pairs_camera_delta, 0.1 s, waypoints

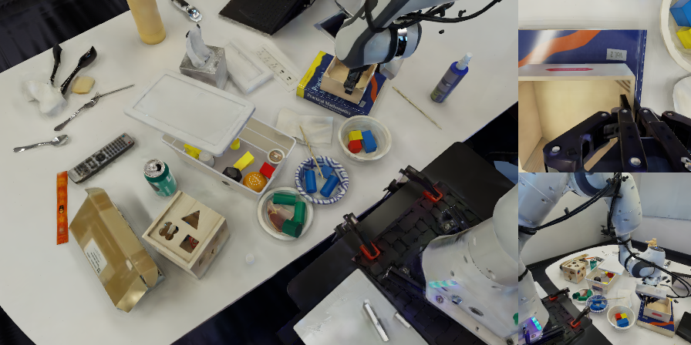R 275 -251 1027, -1 45 89, -49 78 -40, 6. Camera 896, 0 -45 -89

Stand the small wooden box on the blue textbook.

position x=+0 y=+0 z=-1 rotation rx=+0.0 ry=+0.0 rz=+0.0 grip=+39
